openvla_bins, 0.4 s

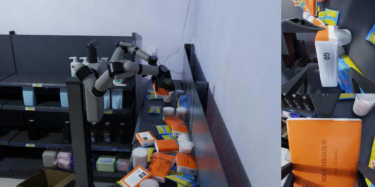R 144 -20 1843, -23 49 84, 97 2 25, 84. L 128 -71 1907, 14 76 -64, -18 65 73, 59. Camera 788, 0 -94 -34

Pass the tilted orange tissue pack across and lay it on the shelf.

128 123 134 132 129 131 123 128 133 123 128 129 127 168
